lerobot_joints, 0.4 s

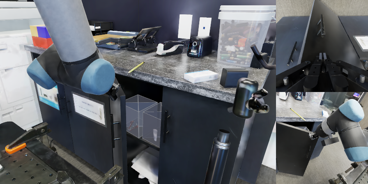R joints -178 -56 129 -193 -91 181, 560 148 -53, 50 0 -87, 0 100 0, 1. Camera 92 -319 248, 73 55 -40, 60 -80 0
{"j1.pos": -178.4, "j2.pos": -55.7, "j3.pos": 128.7, "j4.pos": -192.7, "j5.pos": -90.8, "j6.pos": 181.3, "grip.pos": 1}

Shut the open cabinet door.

{"j1.pos": -185.0, "j2.pos": -46.6, "j3.pos": 121.4, "j4.pos": -205.0, "j5.pos": -86.9, "j6.pos": 176.0, "grip.pos": 0}
